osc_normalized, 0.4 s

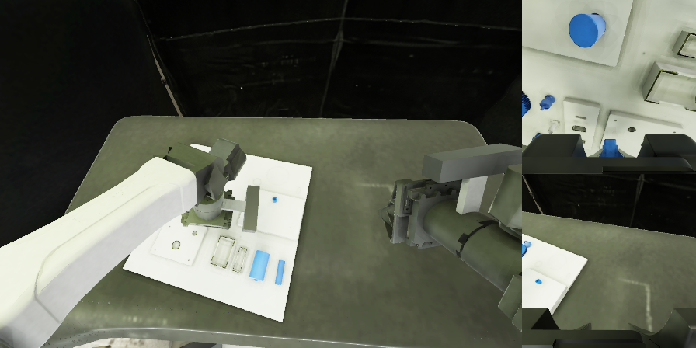R 332 -249 161, 78 11 -62, 15 -99 0, 48. L 371 166 60, 9 23 -97, -99 7 -8, 17. Camera 189 -28 543, 51 5 -86, 1 -100 -5

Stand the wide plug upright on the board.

[0.000, 0.000, 0.000, 0.000, 0.000, 0.000, -0.35, -0.015, 0.021, -0.070, 0.103, 0.040, -0.074, 1.00]
